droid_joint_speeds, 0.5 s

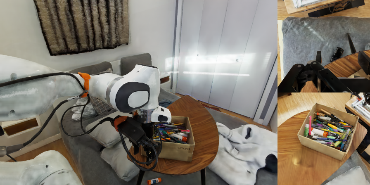R joints -13 -45 -8 -155 -10 103 0, 249 -119 119, -18 -4 -98, 23 97 -8, 62. Camera -60 -333 586, 73 52 -45, 57 -82 -3

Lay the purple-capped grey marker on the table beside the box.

[0.00, 0.37, -0.09, 0.46, 0.27, -0.03, 0.20, 0.75]
